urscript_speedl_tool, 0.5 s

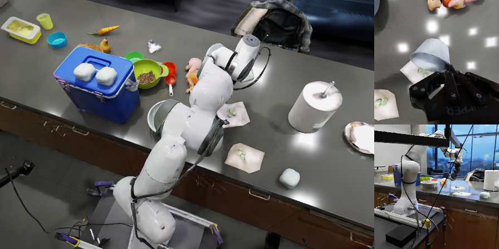R 222 996 832, -7 98 17, 48 -11 87, 5. Camera 1141, 0 86 52, 100 0 0

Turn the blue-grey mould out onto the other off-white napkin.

speedl(in_tool([-0.015, -0.243, 0.023, 0.65, -0.75, 0.67]), a=5)
rq_move(255)
